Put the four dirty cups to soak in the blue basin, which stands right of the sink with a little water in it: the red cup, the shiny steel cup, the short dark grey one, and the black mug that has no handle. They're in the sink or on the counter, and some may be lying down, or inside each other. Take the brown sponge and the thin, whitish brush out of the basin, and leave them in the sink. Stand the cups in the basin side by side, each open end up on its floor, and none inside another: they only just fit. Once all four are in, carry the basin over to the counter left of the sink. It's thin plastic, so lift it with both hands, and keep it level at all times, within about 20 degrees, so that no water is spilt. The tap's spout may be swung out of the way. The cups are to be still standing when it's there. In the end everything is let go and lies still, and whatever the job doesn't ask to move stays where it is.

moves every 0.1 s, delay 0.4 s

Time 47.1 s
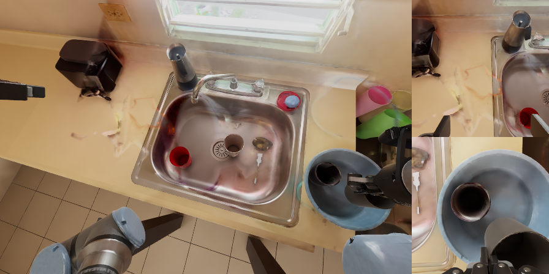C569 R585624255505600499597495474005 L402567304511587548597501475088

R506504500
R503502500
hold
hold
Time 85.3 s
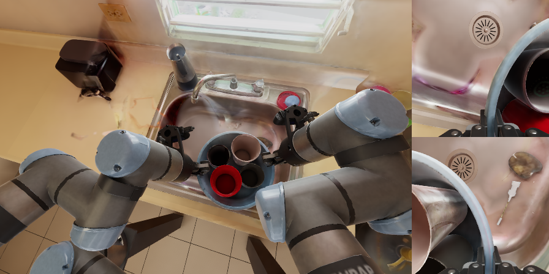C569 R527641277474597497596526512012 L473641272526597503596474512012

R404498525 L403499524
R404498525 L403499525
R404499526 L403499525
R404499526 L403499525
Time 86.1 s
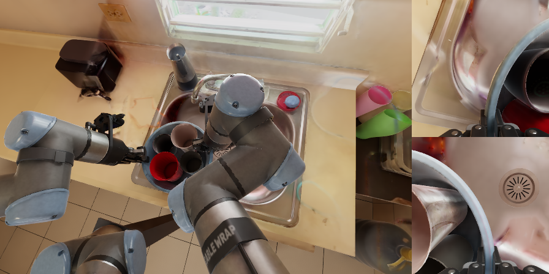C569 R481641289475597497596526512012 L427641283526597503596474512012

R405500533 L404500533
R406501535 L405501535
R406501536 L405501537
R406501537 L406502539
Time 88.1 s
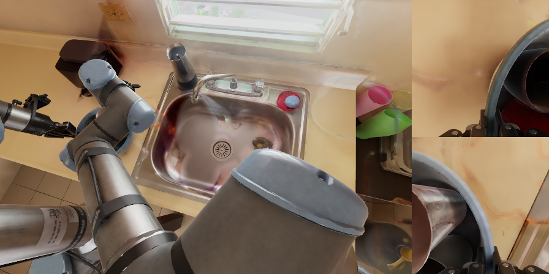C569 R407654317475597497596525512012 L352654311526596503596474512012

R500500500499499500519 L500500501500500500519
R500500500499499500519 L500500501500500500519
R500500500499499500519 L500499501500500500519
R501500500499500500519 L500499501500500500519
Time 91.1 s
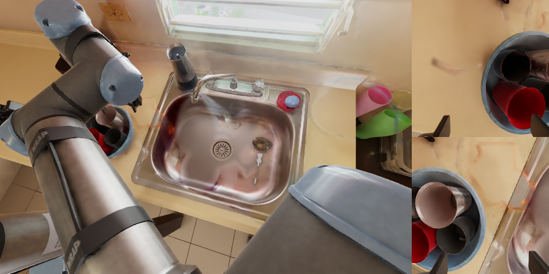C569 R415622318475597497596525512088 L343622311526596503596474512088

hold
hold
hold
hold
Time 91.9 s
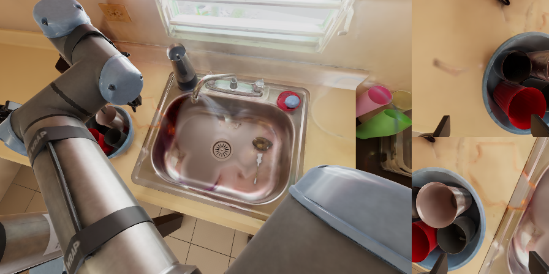C569 R415621318475597497596525512088 L343622311525597503596475511088

hold
hold
hold
hold
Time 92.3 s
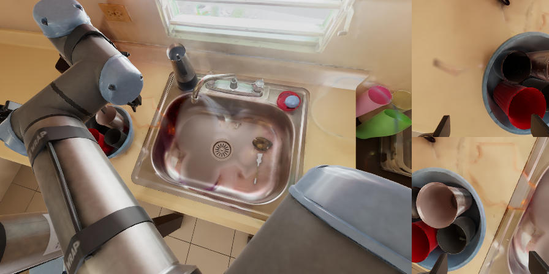C569 R415621319475597497596525512088 L343622311525597503596475512088

hold
hold
hold
hold
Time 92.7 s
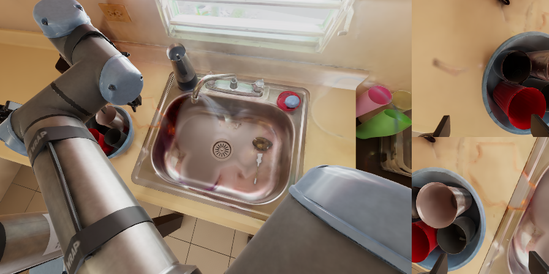C569 R415622318475597497596525512088 L343622311525597503596474512088

done
